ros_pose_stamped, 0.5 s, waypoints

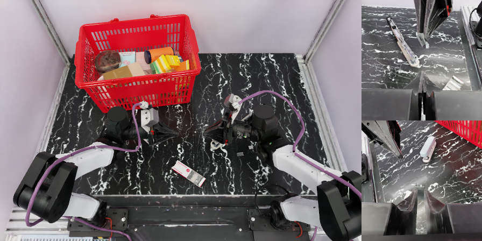R 251 -64 177, 32 93 -18, 88 -36 -32, 12. L 243 40 182, 10 -99 -5, -99 -10 1, 0. Camera -170 13 957, 51 1 -86, 0 -100 -1
right_pose: {position: {x: 0.2515, y: -0.0642, z: 0.1774}, orientation: {x: -0.688, y: -0.338, z: -0.453, w: 0.455}}
right_gripper: {position: 0.0116}
left_pose: {position: {x: 0.2434, y: 0.0400, z: 0.1820}, orientation: {x: 0.540, y: -0.482, z: 0.510, w: 0.465}}
left_gripper: {position: 0.0000}

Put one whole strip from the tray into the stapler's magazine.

right_pose: {position: {x: 0.2649, y: -0.0795, z: 0.1656}, orientation: {x: -0.827, y: -0.157, z: -0.381, w: 0.383}}
right_gripper: {position: 0.0080}
left_pose: {position: {x: 0.2343, y: 0.0240, z: 0.1428}, orientation: {x: 0.614, y: -0.449, z: 0.508, w: 0.404}}
